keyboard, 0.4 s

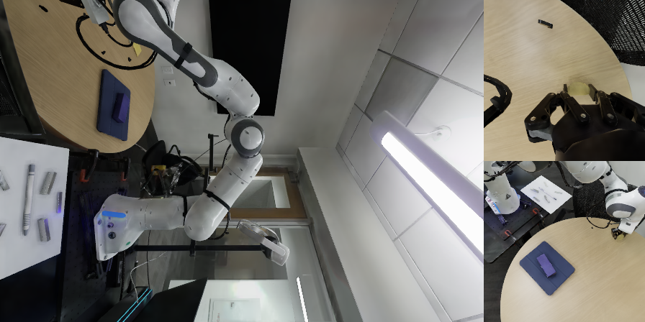R -334 487 -558, 0 100 -1, 92 -1 -38, 51. Camera 499, -96 -3 -27, 3 -100 0

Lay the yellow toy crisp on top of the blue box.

> a55 r12 w14 x40
